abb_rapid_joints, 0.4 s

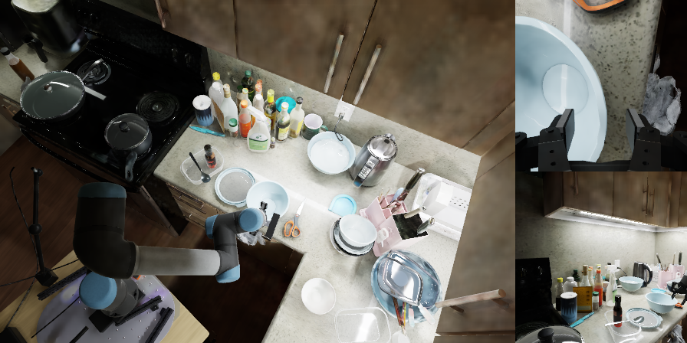R joints -222 -70 110 -141 -72 32, 582 -234 103, 34 11 -93, -89 -29 -36, 43. Camera 232 -497 1392, 35 29 -89, 65 -76 1
MoveAbsJ [-221.6,-70.0,109.7,-140.7,-71.6,31.9], vmax, fine, tool0;
g_MoveTo 42.5;

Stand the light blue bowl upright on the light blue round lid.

MoveAbsJ [-220.5,-66.9,110.3,-144.7,-72.3,33.0], vmax, fine, tool0;
g_MoveTo 25.7;
